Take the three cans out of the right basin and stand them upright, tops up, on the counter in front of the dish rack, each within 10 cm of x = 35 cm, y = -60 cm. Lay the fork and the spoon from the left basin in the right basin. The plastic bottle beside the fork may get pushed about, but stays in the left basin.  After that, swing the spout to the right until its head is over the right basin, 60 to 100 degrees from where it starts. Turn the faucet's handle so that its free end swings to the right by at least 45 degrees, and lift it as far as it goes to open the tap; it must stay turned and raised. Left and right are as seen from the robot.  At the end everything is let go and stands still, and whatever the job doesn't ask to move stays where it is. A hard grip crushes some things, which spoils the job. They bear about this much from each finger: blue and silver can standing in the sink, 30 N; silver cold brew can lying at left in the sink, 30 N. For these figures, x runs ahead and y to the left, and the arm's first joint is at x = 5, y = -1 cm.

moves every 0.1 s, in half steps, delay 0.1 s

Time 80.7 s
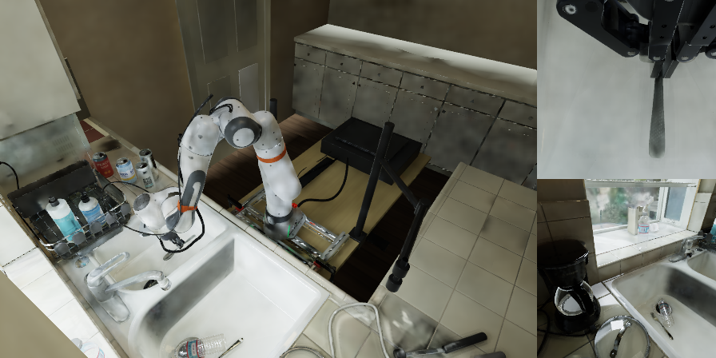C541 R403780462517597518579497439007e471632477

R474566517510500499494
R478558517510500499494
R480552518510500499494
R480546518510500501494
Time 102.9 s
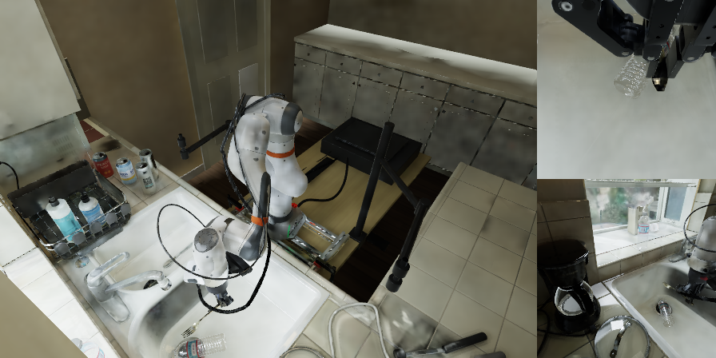C541 R457754387502600500568499427015e500624474

R456438599498494504490
R477460576
R475466572498496502490
R469468575
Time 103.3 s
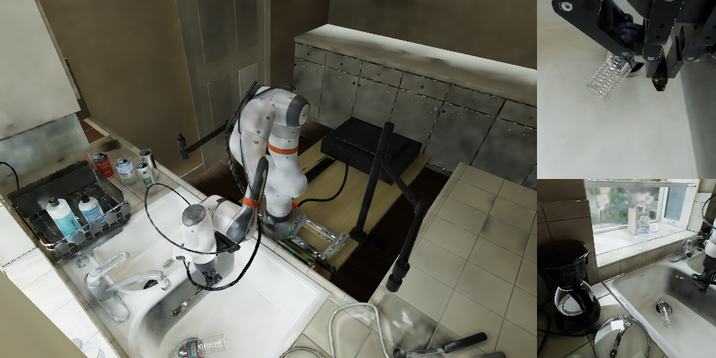C541 R448745399501600500570500429015e506622484

R460466582498496500490
R468470569
R465474570
R465476572498496502490
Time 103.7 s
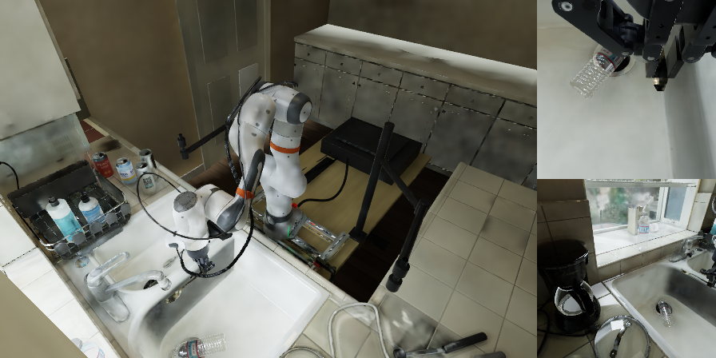C541 R441741408501600500572499430015e509621489

R458478582
R465482570
R463488574
R458494578
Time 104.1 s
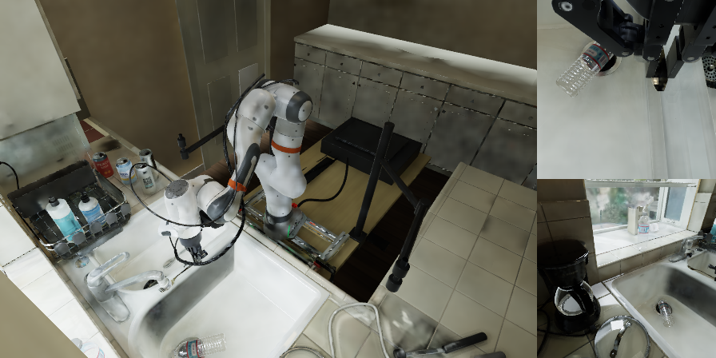C541 R434738416502600499572498431015e510621492

R453498587
R461500574
R461510576502496504490
R461518576502494504490
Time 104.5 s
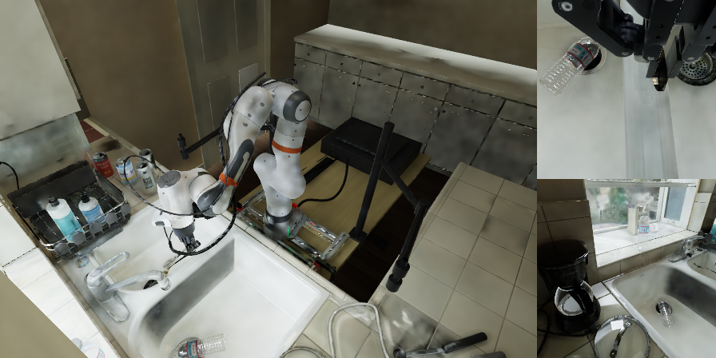C541 R427738426502600498572497431015e511621494

R454528583501494506490
R462526568501496506490
R460540562501492508490
R459556556501488508490
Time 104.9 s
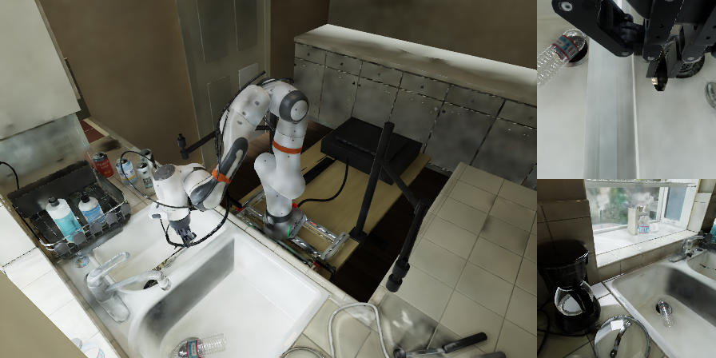C541 R422741436504600498573496432015e509621494

R457570557503486508490
R464562548503488506490
R469572543503486506490
R473578537501484506490
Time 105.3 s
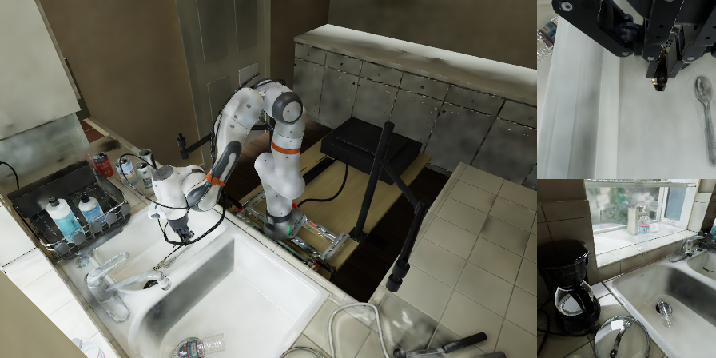C541 R418747442503600499576497435015e506621493

R475590537501480508490
R480576532501484506490
R484580530503484506490
R485584526503482506490
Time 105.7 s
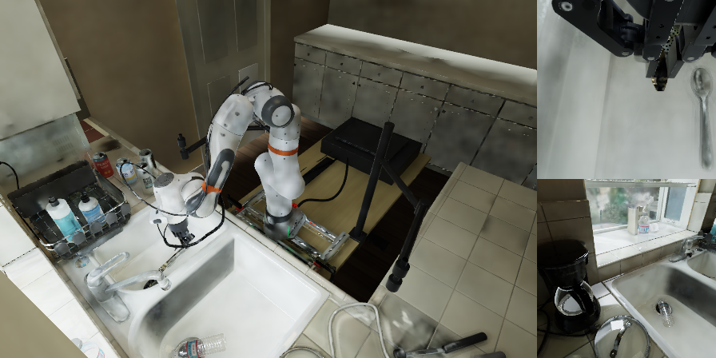C541 R415759447503600499581497442015e498622488

R487594527501480508490
R489578523501482506490
R491582521501484506490
R490586517499486506490
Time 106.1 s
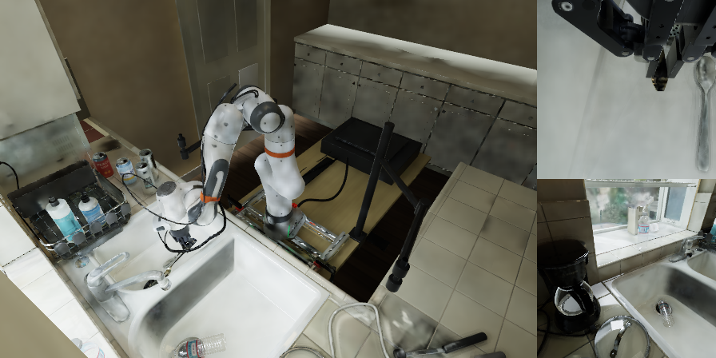C541 R414771451502600501586499450015e489624483

R490590517499486506490
R492578515500488504490
R495572511500492504490
R493562505497494506490
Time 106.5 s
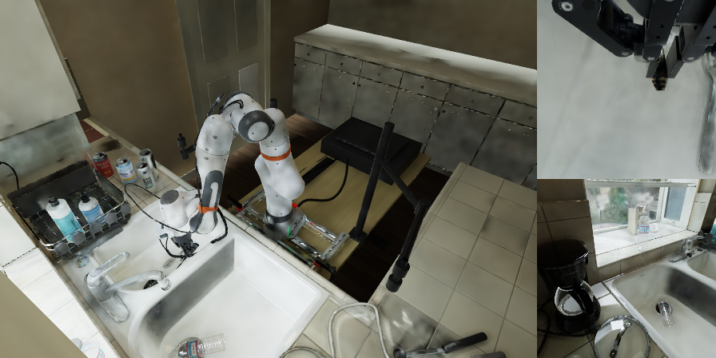C541 R413782453502600502590499455015e481628477

R490552501497496506490
R490546499497498506490
R488538499
R488532497
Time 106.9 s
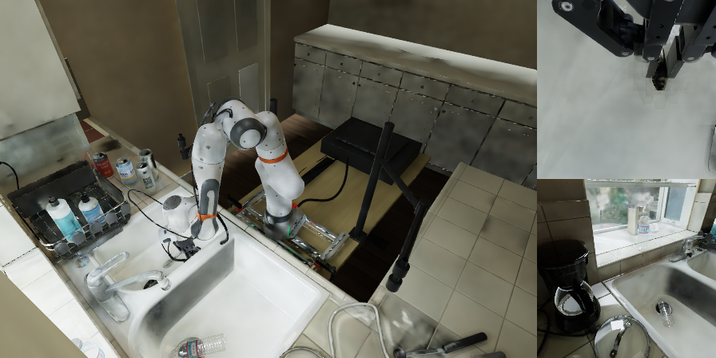C541 R414790454502600502590499457015e475631473

R488526497
R490522497497498506490
R490522497
R490522497
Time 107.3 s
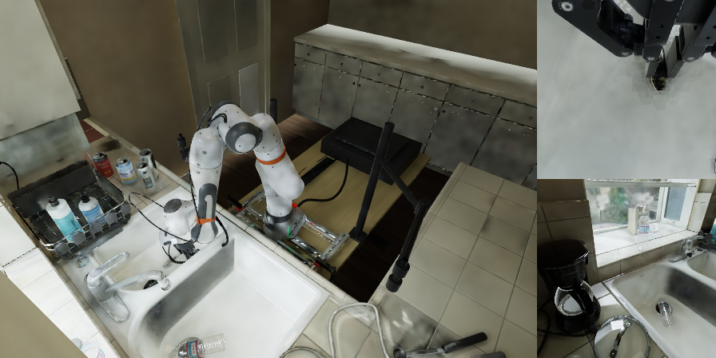C541 R413794454502600502591499458015e471634472

R490518499
R490512497
R492506497
R492502497
